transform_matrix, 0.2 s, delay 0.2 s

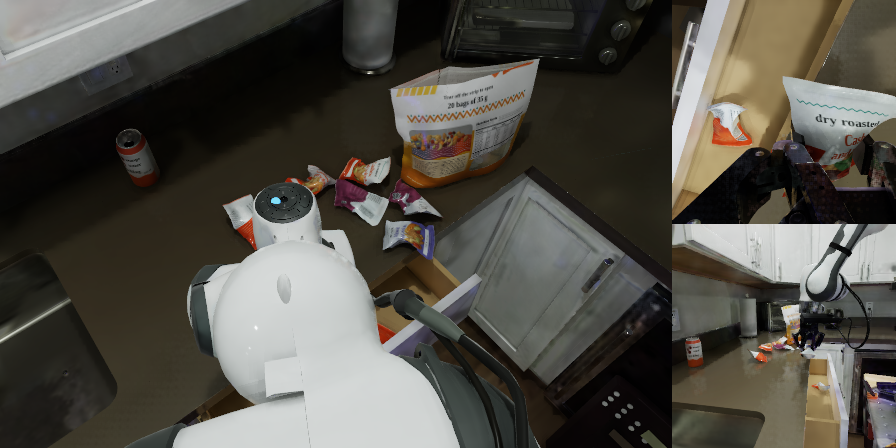R 374 -113 61, 3 -1 -100, 83 56 2, 37. Camera 1 7 911, 50 -25 -83, -46 -89 0
matrix: -0.560 0.828 0.030 0.374 0.828 0.560 -0.010 -0.113 -0.025 0.020 -0.999 0.061; gripper: 0.037

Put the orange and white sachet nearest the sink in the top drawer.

matrix: -0.245 0.969 0.006 0.325 0.969 0.245 -0.004 -0.134 -0.005 0.005 -1.000 0.053; gripper: 0.000
